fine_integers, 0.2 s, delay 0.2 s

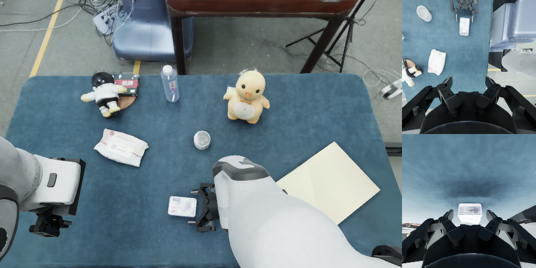R 339 -9 25, 7 70 -71, -99 11 0, 85. L 326 249 303, -3 2 -100, -100 2 3, 85. Camera 245 -33 851, 39 -1 -92, -2 -100 0
33852,-931,2496,-16527,18460,6837,8495,32639,24947,30305,21943,-22393,-513,8492

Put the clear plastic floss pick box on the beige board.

33813,-961,3032,-16453,18416,6826,8496,32637,24948,30303,21942,-22392,-513,8491
